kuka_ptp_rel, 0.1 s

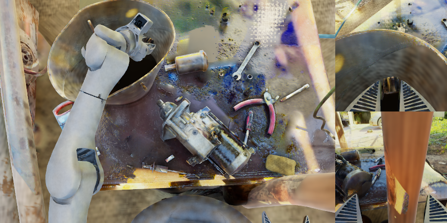R joints -142 4 7 -161 6 1 7, 288 -251 143, 94 2 -35, 1 -100 -3, 119. L joints -36 28 61 -48 -21 62 -46, 809 241 237, 55 -19 -81, -54 -82 -18, 32. Camera 257 89 1132, 32 6 -94, 11 -99 -2

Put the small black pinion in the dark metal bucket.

L: PTP_REL {A1 0.67, A2 0.06, A3 0.02, A4 0.25, A5 0.01, A6 -0.34, A7 0.53}
L: GRIP(0.0)
